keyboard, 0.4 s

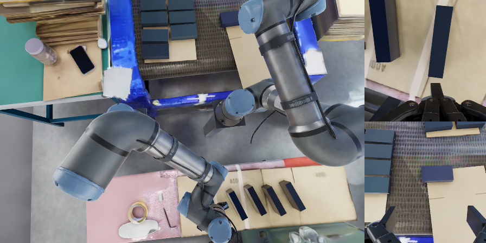R 274 617 616, -5 88 47, 99 -1 11, 87. L 152 969 -239, 10 99 0, -90 9 -42, 0. Camera 1171, 0 98 17, 100 0 0

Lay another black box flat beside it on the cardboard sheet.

L> r2 z57
